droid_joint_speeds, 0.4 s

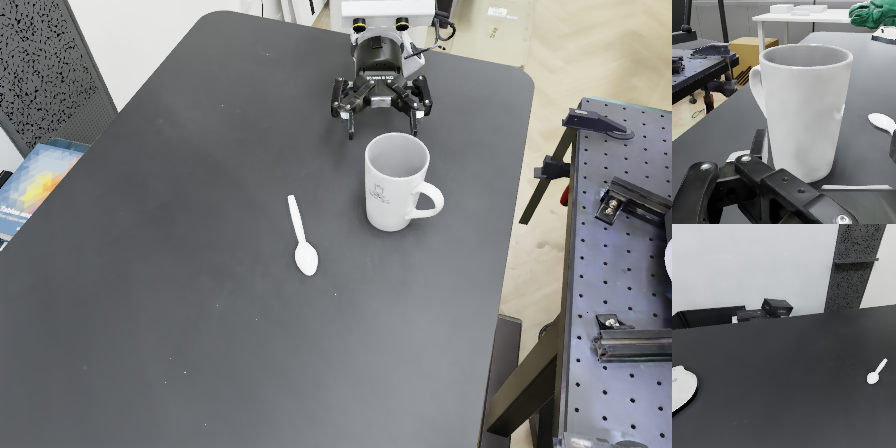R joints -26 65 -13 -79 48 65 18, 456 -107 86, -29 95 -16, 96 29 -2, 88. Camera 370 436 620, 16 -56 -81, -96 -28 0

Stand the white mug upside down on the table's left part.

[-0.04, 0.02, 0.01, -0.01, 0.00, -0.05, -0.02, 0.00]
